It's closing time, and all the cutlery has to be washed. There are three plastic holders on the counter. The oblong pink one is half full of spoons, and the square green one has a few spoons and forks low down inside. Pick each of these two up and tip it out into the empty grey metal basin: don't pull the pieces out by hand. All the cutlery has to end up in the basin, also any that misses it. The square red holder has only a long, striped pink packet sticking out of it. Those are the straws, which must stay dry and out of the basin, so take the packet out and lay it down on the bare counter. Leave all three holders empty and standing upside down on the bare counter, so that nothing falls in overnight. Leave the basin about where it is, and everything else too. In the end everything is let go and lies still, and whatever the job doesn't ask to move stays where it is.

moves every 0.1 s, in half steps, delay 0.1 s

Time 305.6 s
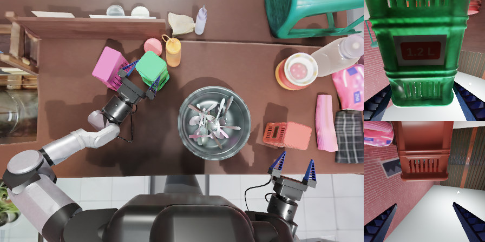C587 R609666226530497595405500530103e596617125 L470674309561502579421500561103e391636217

L459444439
L468462452
L481476467
L493486485
L498492494
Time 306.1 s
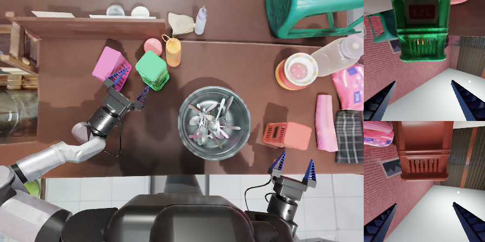C587 R609666226530497595405500530103e596617125 L463666299561502579421500561103e383626210

L502494500
L502496500
L502496500
L502496500
L500496500
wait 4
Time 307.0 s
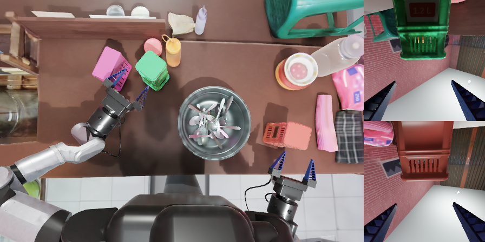C587 R609666226530497595405500530103e596617125 L463666299561501579421501561103e382626209

hold
hold
hold
hold
hold
